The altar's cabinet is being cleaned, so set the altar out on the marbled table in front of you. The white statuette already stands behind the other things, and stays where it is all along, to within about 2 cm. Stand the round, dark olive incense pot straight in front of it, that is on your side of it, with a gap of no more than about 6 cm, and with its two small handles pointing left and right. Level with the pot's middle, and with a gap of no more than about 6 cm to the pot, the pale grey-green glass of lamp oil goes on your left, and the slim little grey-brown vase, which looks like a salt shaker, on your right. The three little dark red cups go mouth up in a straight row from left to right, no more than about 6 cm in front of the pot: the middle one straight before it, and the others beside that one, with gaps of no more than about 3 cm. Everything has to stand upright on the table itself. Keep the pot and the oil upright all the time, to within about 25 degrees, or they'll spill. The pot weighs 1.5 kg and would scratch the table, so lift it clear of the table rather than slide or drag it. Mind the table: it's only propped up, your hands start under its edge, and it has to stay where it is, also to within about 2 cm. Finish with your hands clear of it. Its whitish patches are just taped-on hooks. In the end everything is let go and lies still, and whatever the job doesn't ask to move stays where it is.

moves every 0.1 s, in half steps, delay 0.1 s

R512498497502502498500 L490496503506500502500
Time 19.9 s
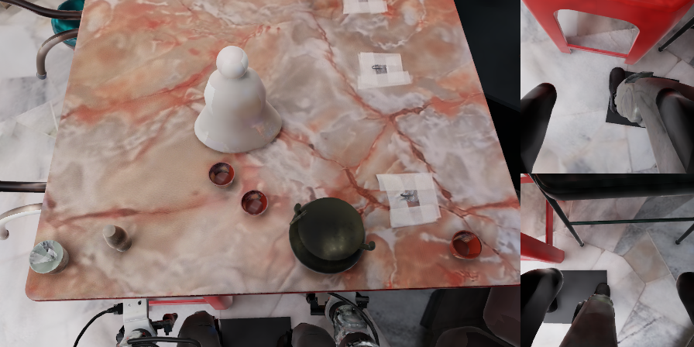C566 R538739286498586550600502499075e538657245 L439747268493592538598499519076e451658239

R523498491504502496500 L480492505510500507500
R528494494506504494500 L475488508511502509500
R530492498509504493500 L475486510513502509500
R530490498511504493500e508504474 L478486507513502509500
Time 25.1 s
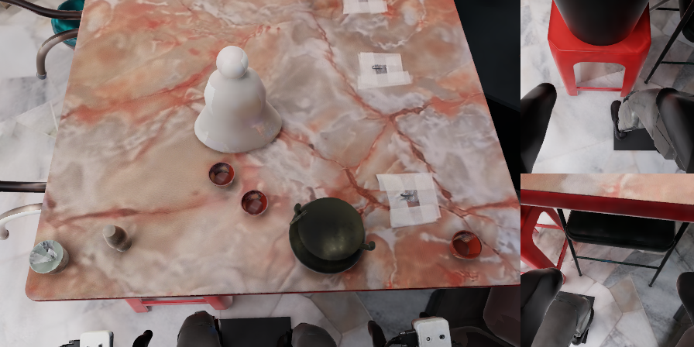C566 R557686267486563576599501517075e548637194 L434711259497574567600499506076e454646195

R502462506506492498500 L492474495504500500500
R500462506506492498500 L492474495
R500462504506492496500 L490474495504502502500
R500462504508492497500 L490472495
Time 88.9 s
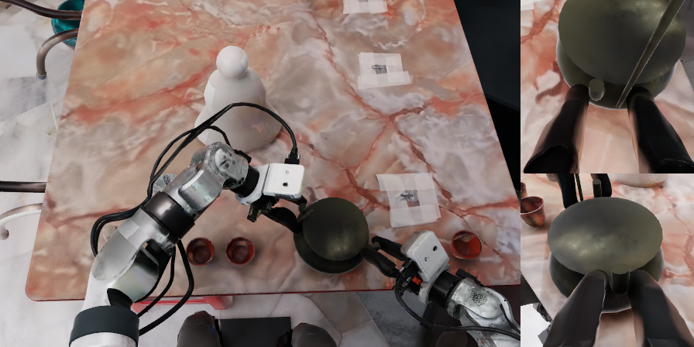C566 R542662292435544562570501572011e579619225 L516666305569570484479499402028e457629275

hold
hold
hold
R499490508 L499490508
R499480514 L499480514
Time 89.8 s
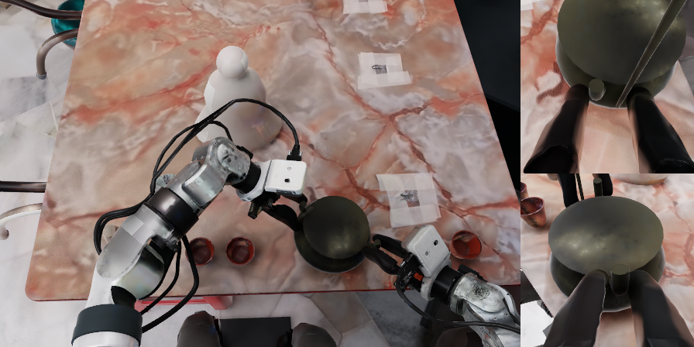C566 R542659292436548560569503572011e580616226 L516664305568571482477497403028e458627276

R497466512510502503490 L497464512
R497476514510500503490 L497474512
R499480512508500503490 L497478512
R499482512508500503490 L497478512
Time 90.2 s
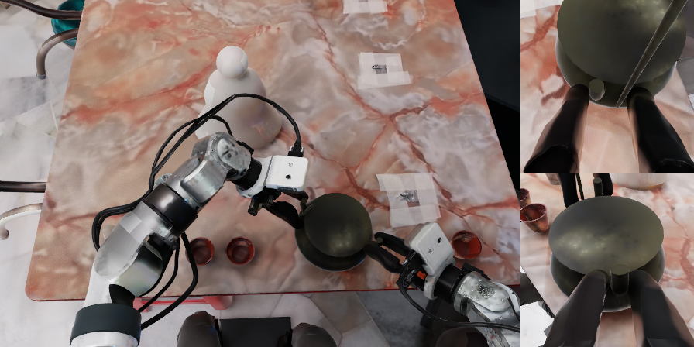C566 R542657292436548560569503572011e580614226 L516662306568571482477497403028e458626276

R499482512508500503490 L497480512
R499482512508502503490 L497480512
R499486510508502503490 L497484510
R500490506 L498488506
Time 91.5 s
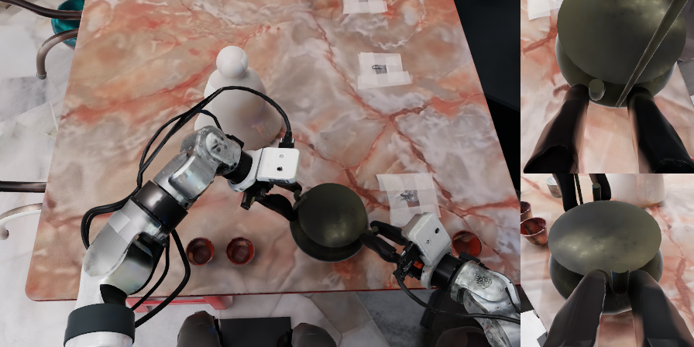C566 R538654297432543560566500575011e580615229 L512659308569571488483499401028e454625276

R483508509496490498490 L482504499498490500490
R481508511496488498490 L478504501498490500490
R477508515496486498490 L474502502498488500490
R477506515496486498490 L474502502498488500490
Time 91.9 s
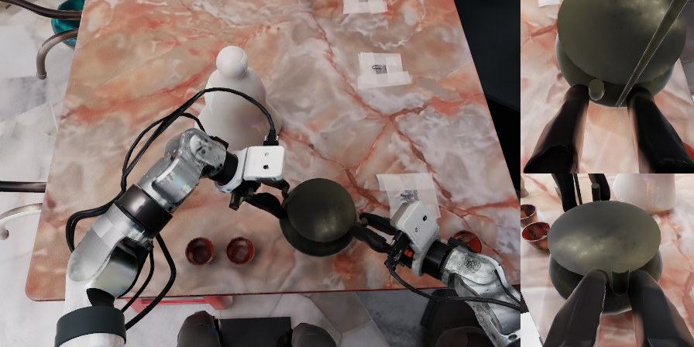C566 R534653299429543555561501579011e580618233 L507659309570571492490499400028e450625274

R477508515496486498490 L474502502498488500490
R483508509496488498490 L482502501500492500490
R483506511496488498490 L482502501500492498490
R481504513498488496490 L480502503500490498490
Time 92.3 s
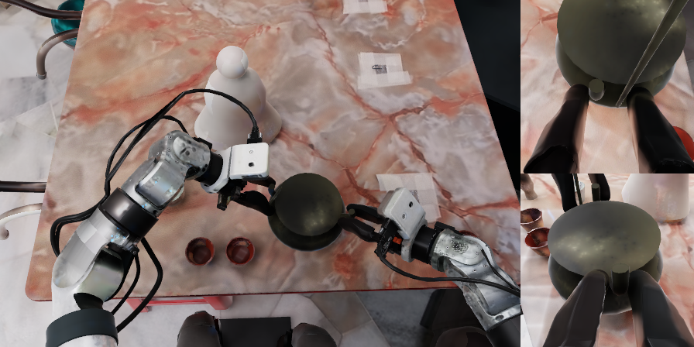C566 R530654302425543549555502583011e579622239 L502659310570571497498498400028e445625273

R477506515498486496490 L476502502500488498490
R479504515498486496490 L476500502500488500490
R477504517498486496490 L476500504500488498490
R481504515498488496490 L480500505500490498490
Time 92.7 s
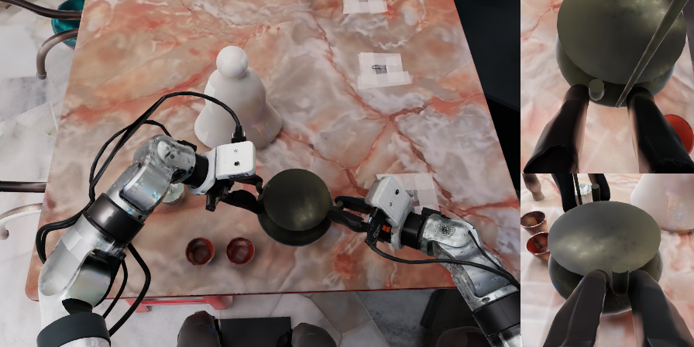C566 R525653306421543543549502587011e577625244 L497659311570572502506498400028e442626271

R481506515498488496490 L480502503500490498490
R481504515498486496490 L480500503500490498490
R479502517498486496490 L478500505500488498490
R479502517498486496490 L478500505500490498490
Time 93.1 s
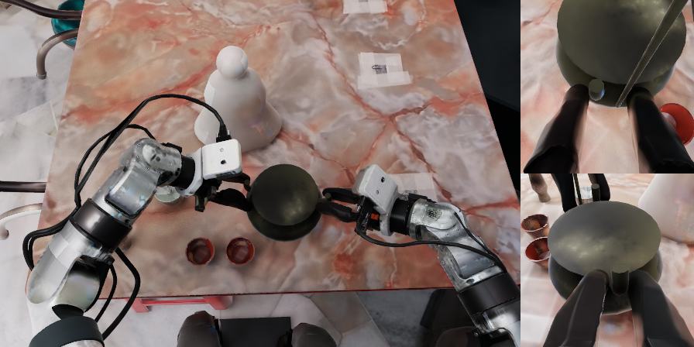C566 R521654309418543537542502591011e574627250 L492659312569572507513498401028e438626269

R477502517498486496490 L478500505500490498490
R481502515500488496490 L482500505502490498490
R481502515500488496490 L482500505502490498490
R481502517500486496490 L482500505502490498490
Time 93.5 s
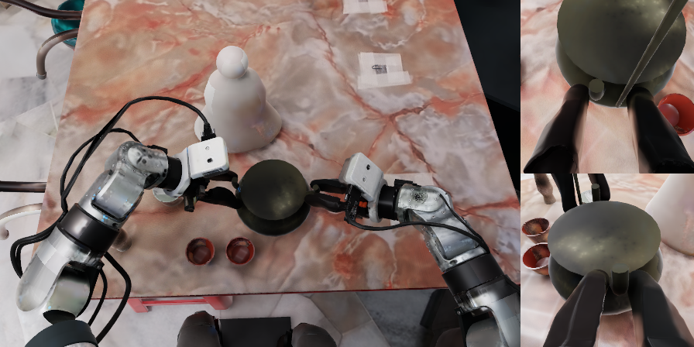C566 R517654311415543531536503593011e571629256 L488659313569572512520497402028e436626267

R477500521500486496490 L480498507502488498490
R479500519500486496490 L480498507502490498490
R479502519500486496490 L480500507502490498490
R481500517500488496490 L484500507502492498490
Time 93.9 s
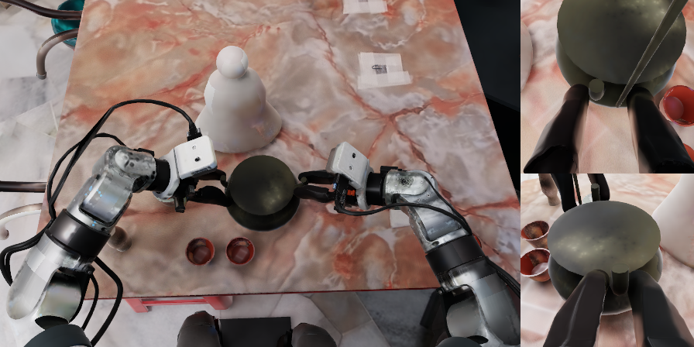C566 R512655315413543524528503596011e566630262 L483660314567572517528497404028e434627265

R481502515500488496490 L482500505502490498490
R481502517502486496490 L482502505502490498490
R479502517502486496490 L482502507502490498490
R483502517502488494490 L486502507504492498490
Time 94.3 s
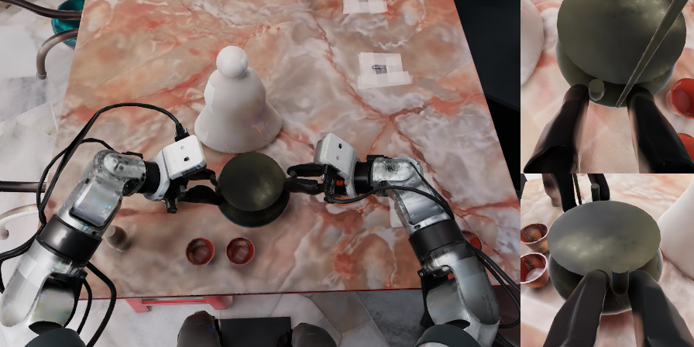C566 R508656318411543518522503598011e561630267 L479661315566572522534497406028e432627263

R485500515502490494490 L488500505502494498490
R485500513502490494490 L488500505502494498490
R489498509502492496490 L492500503
R491502507500492496490 L494504504502496498490
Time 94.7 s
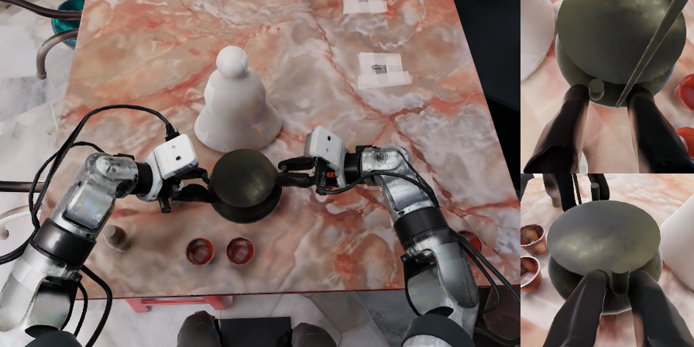C566 R505657320411543515517503598011e556630271 L476661316564573525539497408028e431627262

R493504508500492496490 L496506504
R493504508502492496490 L494506504504496498490
R494504506502494496490 L496506504
R496502506502494494490 L498504504
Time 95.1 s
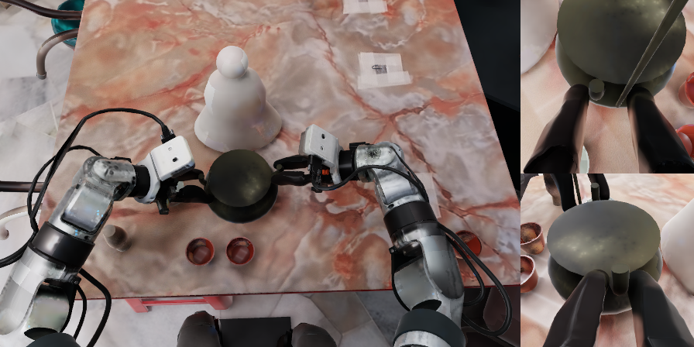C566 R503659321410542512514503599011e552630273 L475663316563573526541497409028e430628261

R495500508502494494490 L498504504504498498490
R496500506502494494490 L498502506
R496500506502494496490 L498504504
R498500504502496496490 L500504504
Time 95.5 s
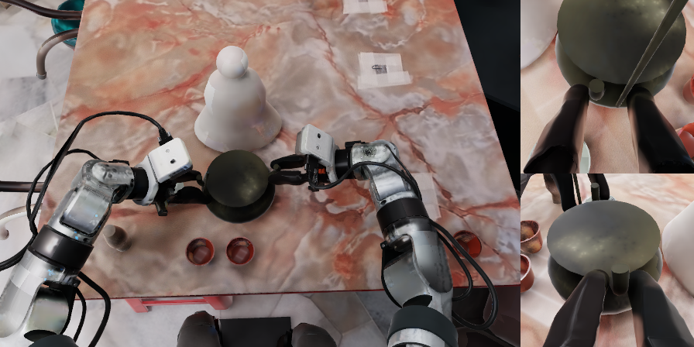C566 R502660322410543510513503599011e549630274 L474664316563573527543497410028e430629261

R502502502 L502506502
R502502502502496494490 L504506502
R502504502 L502508502
R502506502500498494490 L502510502
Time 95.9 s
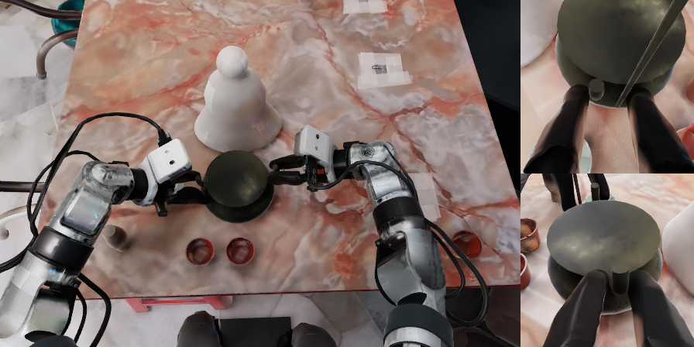C566 R502661322410542510512502599011e547630275 L473666316563572528543497410028e430629260

R502504500 L504508502
R502504500 L504508502
R502504502 L504510500
R502504500 L504508500
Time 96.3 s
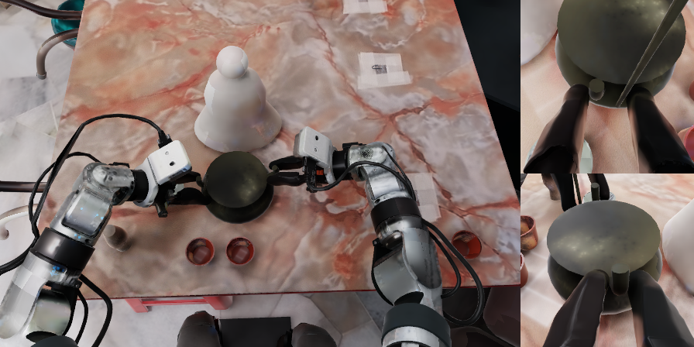C566 R502662322410542511513502599011e546630275 L473667317564572528543497410028e430630260

R502504500498496494490 L504508498
R502502498498496494490 L504508498
R502502498498496494490 L504508498
R500502498498496494490 L504508498
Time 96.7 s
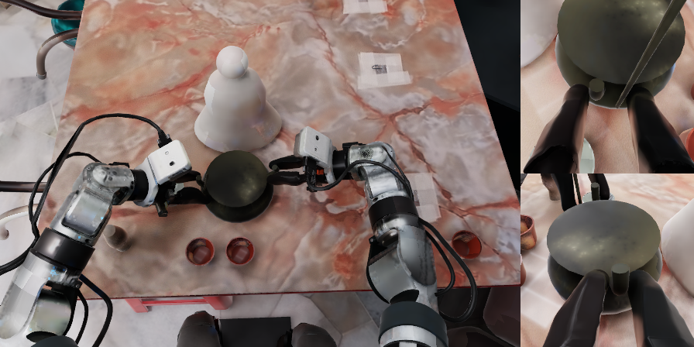C566 R502662322410542511512501599011e545630276 L473666317564572528543498410028e430630260

R502502498498498494490 L504508496
R502502498498498494490 L502508496
L502508496
L502506496
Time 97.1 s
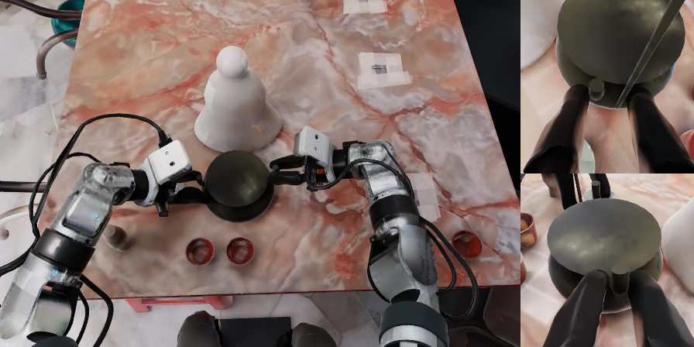C566 R502662323411544510512501599011e545629276 L474666317564571529543498410028e430630260

L502506496
L502506496
L502506496
L502506496
L502504496
L502504496
L502504496
L502504496
L502504498
L500504498
L500504498
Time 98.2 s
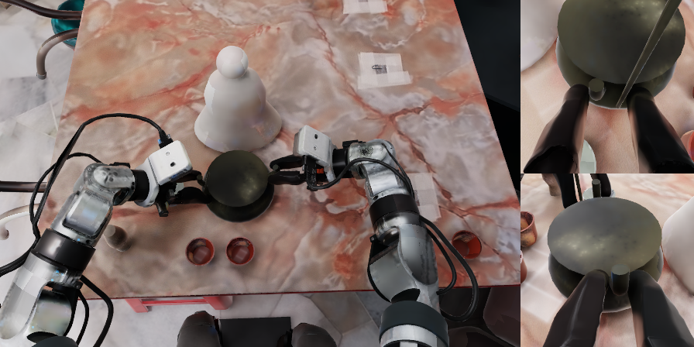C566 R502662323411544510512501599011e545629276 L474667317564571529542499409028e431631260

L500504498
hold
L500504498
hold
R500500498500500500540 L500504498498498498540
R500500498500500500540 L500504498498498500540
R498500498500500502540 L496498502500498500532
R498502498500500502537 L494494504500498500513
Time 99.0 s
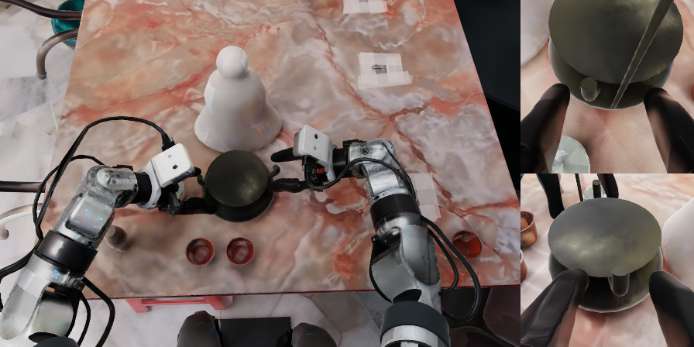C566 R502662322411545510511501599053e545629276 L474668316564571528542498409066e431631260

R500502500500500502523 L494494504
R500502500500500502509 L496494506
L498494504
R498496502 L498496504
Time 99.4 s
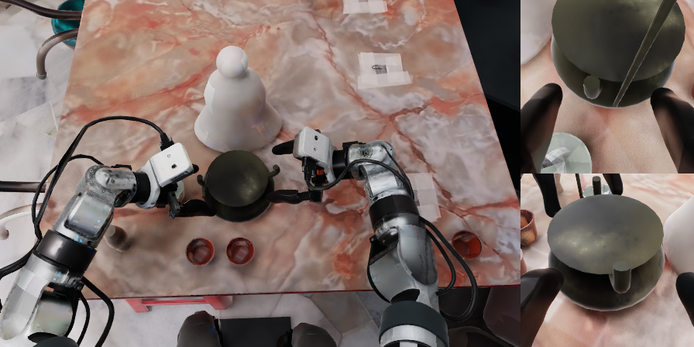C566 R502663322411544510512501599075e545629276 L474667317564571529543498410067e431631260

R498496502
R508488501
R516482499
R516480497
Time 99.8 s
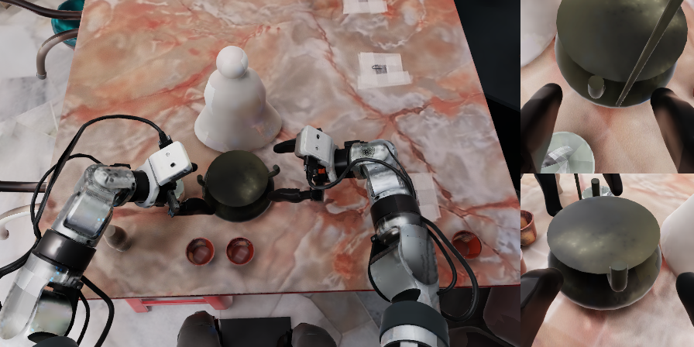C566 R504661323411544511512500599075e546629276 L474667317564571529543498410067e431631260

R516484495 L498498498
R520484495 L494494496
R526482496498502500500 L492492495
R526482494 L492494493
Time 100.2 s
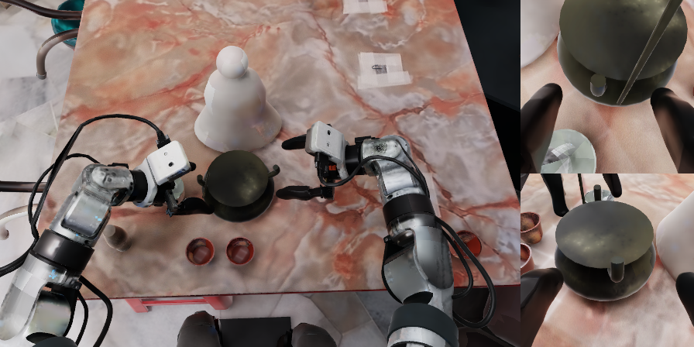C566 R508658322411544511512500599075e550628275 L473666317564571529543499410067e430630260

R516488495 L496498494
R516494495500502500500 L494496494
R524498496500506500500 L491496491
R532496494500508500500 L489494491
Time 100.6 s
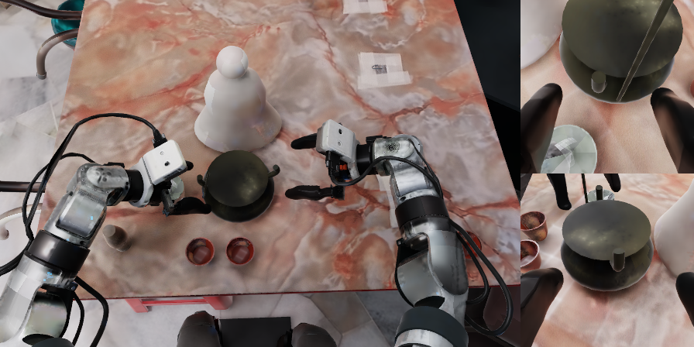C566 R512656321412545511513501599075e554628273 L471665317564571530543499410067e429629259

R530496494500508500500 L489494489
R530494494500508500500 L489494489
R518496497 L493498491
R518498497500506500500 L493500491498498500500
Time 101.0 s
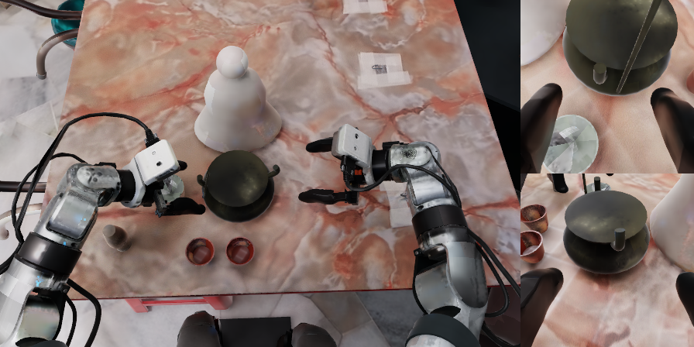C566 R517656320412546515517501599075e559628270 L469663316564571530543499410067e428628258

R524502496500508498500 L489500489
R533504492500508498500 L487498489
R533502492500508498500 L487498489498498502500
R532502494500510500500 L487498489498496502500
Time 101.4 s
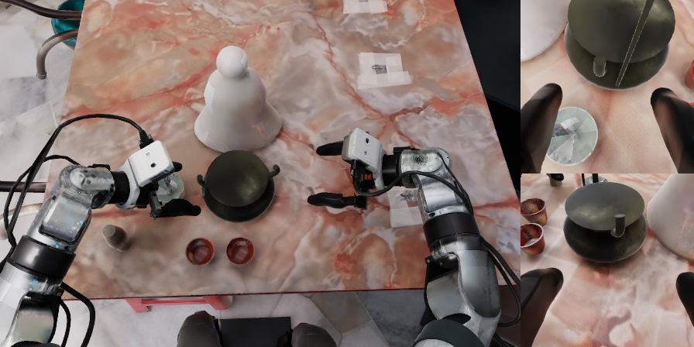C566 R522657319414547518521501598075e562628267 L467662315563571530544499410067e426628257

R532500494500510500500 L487498489
R532500494500510500500 L487498489
R535500492500510498500 L485498489498496500500
R535502492498510498500 L483498487498494500500
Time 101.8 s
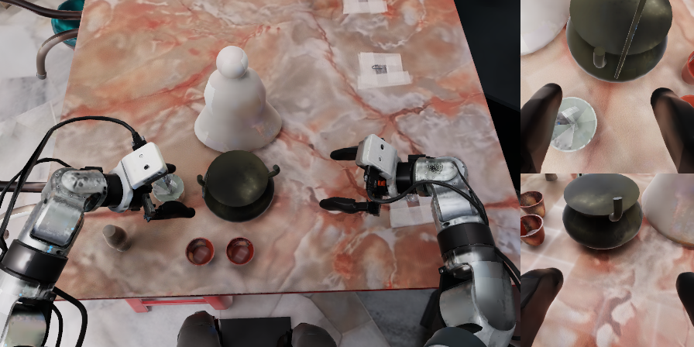C566 R527657317415548523526501597075e566627263 L465661313562572531546499411067e425627255

R535502492498510498500 L483498487498494500500
R535502492500510498500 L483498487498494502500
R535502492500512498500 L483498489498492502500
R535502492500512498500 L483498487498492502500
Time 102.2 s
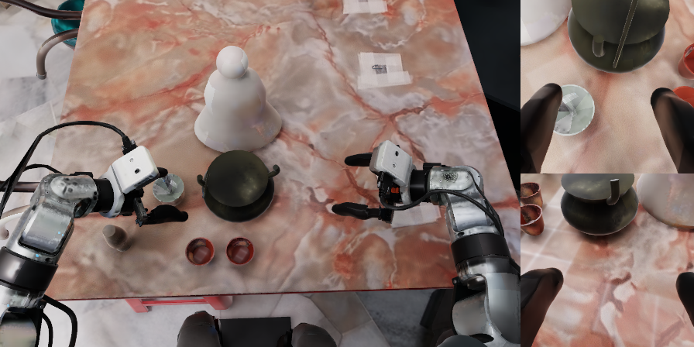C566 R533659315418550526531501595075e569627260 L462660311561573532549499413067e423626252

R535502492500510498500 L481498487498494502500
R528500494500508500500 L485500489
R528500494500508498500 L485500489498494500500
R533502492500510498500 L483500487498492500500
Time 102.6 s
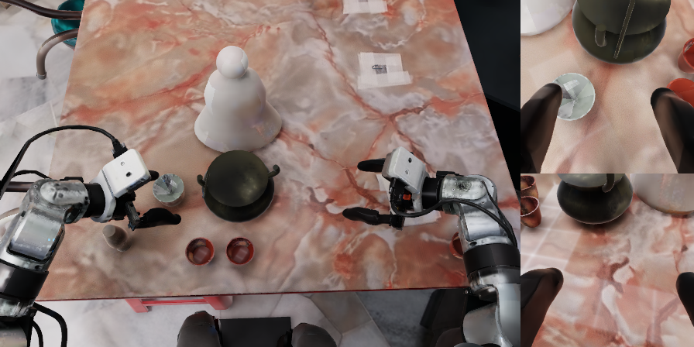C566 R537659314419551530535502593075e571626257 L459659309559573534551498414067e421625250

R537502492500512498500 L481498487498490502500
R537502492500512498500 L481498487498492502500
R537500492500512498500 L481498487498492502500
R537500490500512496500 L479500487498492502500
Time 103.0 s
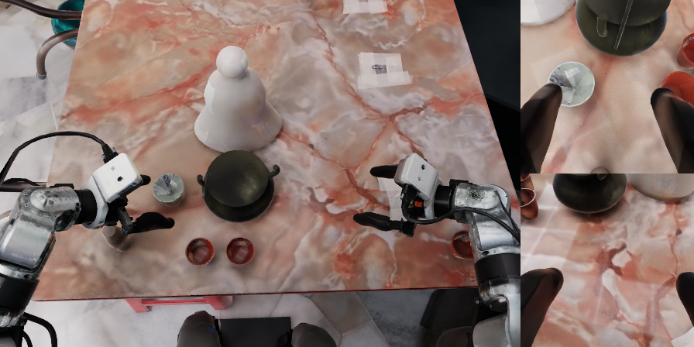C566 R543660312422553534541502591075e573626254 L456659307557574536555498417067e420623247

R537500490500512496500 L479500487498490502500
R530500494502508498500 L483500489498492502500
R530500494500508498500 L485500489498492502500
R537502492500512498500e509486485 L483500489498492502500
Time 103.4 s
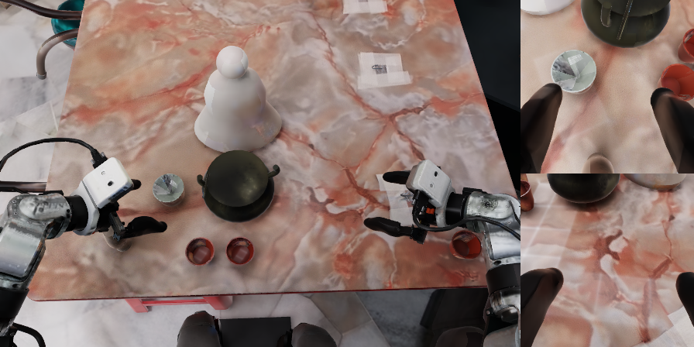C566 R547660311425554537545501589075e575624251 L454658305555575538559498419067e419622244

R541504489498514496500 L481502487496492502500
R539506487498514496500 L481500489498492502500
R535508486498512498500 L481500489498492504500
R537504486498512498500 L479500487498490504500
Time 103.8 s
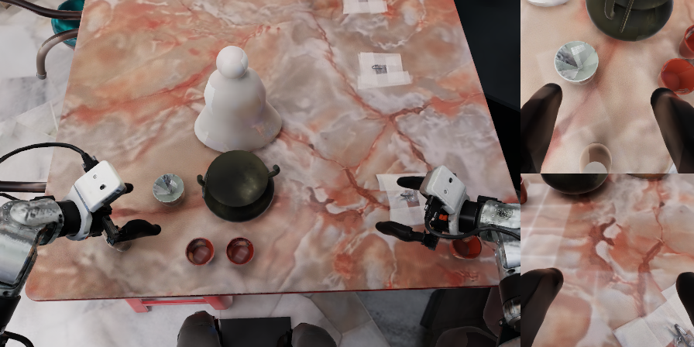C566 R552662308428556541551502586075e576622248 L451657303552576540562498422067e418621241

R541500491500512496500 L479500487498490502500
R536500494500512496500 L485502489498492502500
R537502492500512496500 L486500493498494502500
R539502491498512496500 L485500491498494502500
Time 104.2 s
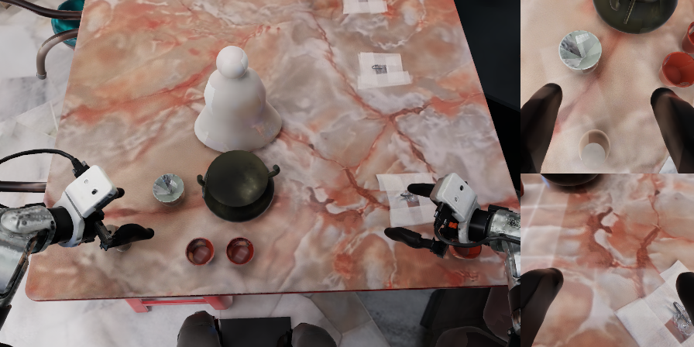C566 R556662307430557543554502584075e577622246 L449657302550576541565499424067e417619239

R545502489498514496500 L481504489496492502500
R545502489498514496500 L481502489496492504500
R545502487498516494500 L483500491498492504500
R545500487498516494500 L483502489496492504500
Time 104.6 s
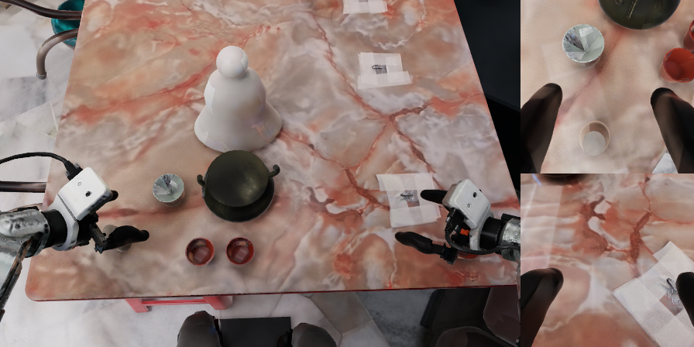C566 R562663304434559547560503580075e578621244 L446656300547577542568499426067e417618237

R543500487500514494500 L483502489496492502500
R533498492500510496500 L485502491498492502500
R537500490500512496500 L485504491498492502500
R543502489498514496500 L485502491498494502500
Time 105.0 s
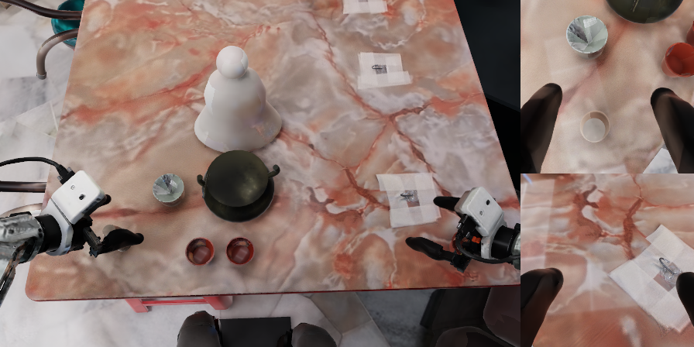C566 R566663303437560550564503577075e579619242 L444656299545578543570498429067e416616235

R545504485498516494500 L483502491498492504500
R545502485498516494500 L483502491498492504500
R545502485498516494500 L483502491498492504500
R545500487498514496500 L483502491496492502500
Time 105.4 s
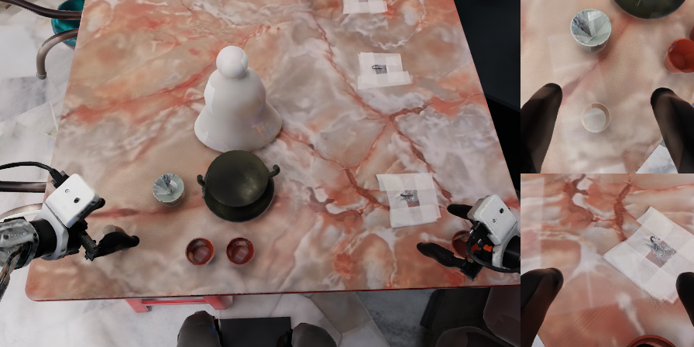C566 R571664300442561553569503572075e579619240 L442656297543579544573499432067e416615233

R541500489498512494500 L486502493496494502500
R539502487498514494500 L484502493498494502500
R537504484498514496500 L483506491496492504500
R537502486498514496500 L482504493498492504500
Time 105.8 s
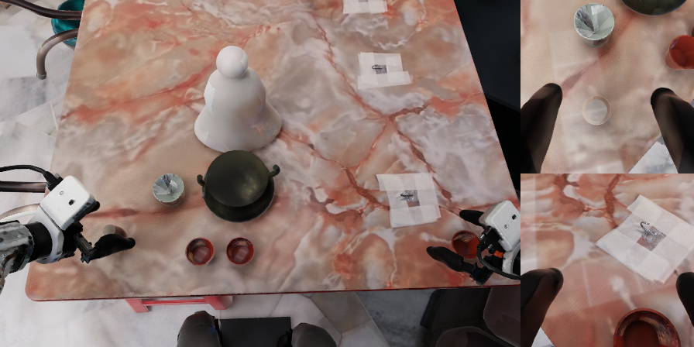C566 R576665298446563556574503568075e579618239 L440656296541580544575498434067e416614232

R537500488498512494500 L486502493498494504500
R537504484498512494500 L485506491496494504500
R535504486498512494500 L486504493498494502500
R531502490498510494500 L488506493498494502500
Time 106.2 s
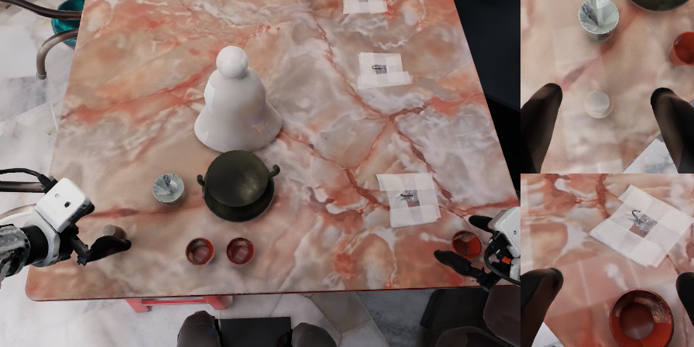C566 R579666297449563559577503564075e579618237 L439656295539580545577498436067e416614231

R529504490498510496500 L488506495498494502500
R529504488498510496500 L488506495498496502500
R529506488498510496500 L488508493496494502500
R527506490498510496500 L488508493496494502500
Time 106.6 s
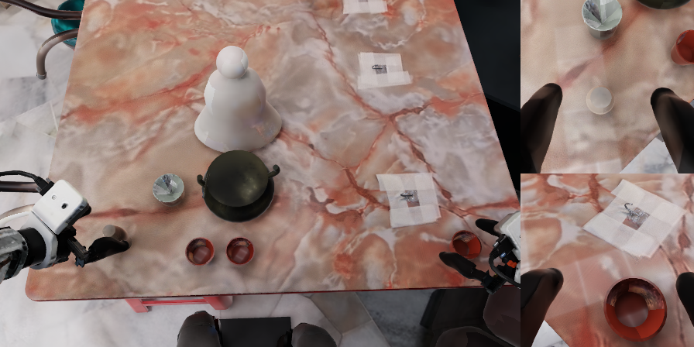C566 R581666296451564560579503561075e579618237 L438656295538581545578499437067e416614230

R527506490498510496500 L488508493496494502500
R525506490496510496500 L488510493496496502500
R525506488496508496500 L490510493
R523506487496508496500 L490510495
